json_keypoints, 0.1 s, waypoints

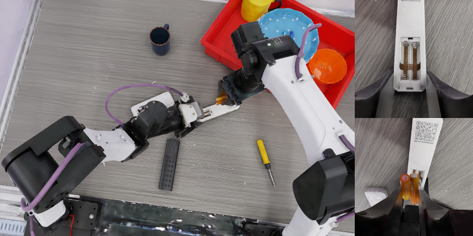R 369 -107 95, 3 3 -100, -83 -55 -4, 19. L 321 -41 18, 43 -83 -36, -89 -46 0, 35. Camera 145 1 756, 22 2 -98, 13 -99 0
{"right": {"points": [365.2, -110.9, 214.5, 385.0, -96.0, 95.5, 352.7, -117.5, 93.8]}, "left": {"points": [269.4, 58.4, 61.4, 296.7, -53.7, 18.4, 345.5, -28.1, 18.2]}}

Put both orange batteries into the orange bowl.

{"right": {"points": [384.0, -154.1, 237.8, 403.4, -145.1, 118.5, 377.2, -166.2, 117.4]}, "left": {"points": [268.1, 60.4, 79.8, 302.2, -50.8, 43.3, 340.0, -31.0, 43.3]}}
